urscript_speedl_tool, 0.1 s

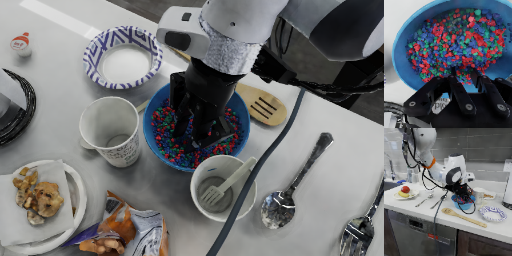R -13 508 238, -30 91 -28, 54 -9 -84, 34. Camera 559, 0 89 45, 100 1 0

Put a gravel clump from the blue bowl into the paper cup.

speedl(in_tool([0.000, 0.000, 0.000, 0.00, 0.00, 0.00]), a=5)
rq_move(158)
